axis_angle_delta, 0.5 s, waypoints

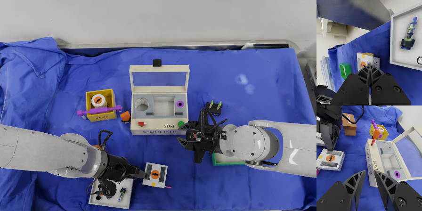R 305 -57 108, 30 61 -73, 95 -15 26, 23. L 186 68 45, -13 -70 -71, 13 69 -71, 0. Camera 115 21 825, 37 0 -93, -1 -100 0

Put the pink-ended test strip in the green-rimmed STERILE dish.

right position: -14.4 2.3 -6.5; rotation: -0.18 0.97 -0.16 15.0; gripper: 2.4
left position: 0.1 0.1 -0.2; rotation: 0.97 -0.22 -0.06 0.4
